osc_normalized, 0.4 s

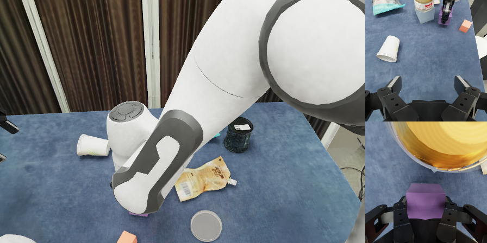R 342 80 47, 0 0 -100, -16 -99 0, 47. L 398 384 222, 4 -50 -86, -100 -8 0, 85. Camera -57 -3 722, 73 -5 -68, -4 -100 3

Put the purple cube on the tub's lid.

[-0.026, -0.040, 0.050, 0.000, 0.000, 0.000, -0.10, 0.000, 0.000, 0.000, 0.000, 0.000, 0.000, -1.00]
